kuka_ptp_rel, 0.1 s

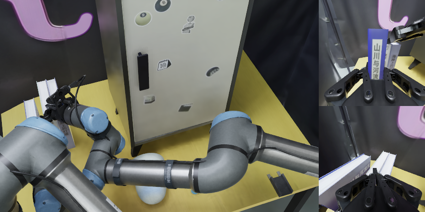R joints -30 -169 -26 -15 66 13, 743 428 260, 75 47 -47, 53 -85 0, 0. L joints -54 -147 -121 73 56 7, 657 489 199, 97 2 -22, 2 -100 1, 37. Camera -190 322 1307, 60 -20 -77, -32 -95 0

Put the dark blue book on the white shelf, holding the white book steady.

L: PTP_REL {A1 0.55, A2 0.27, A3 -0.84, A4 0.46, A5 -0.53, A6 0.17}
L: GRIP(0.2)
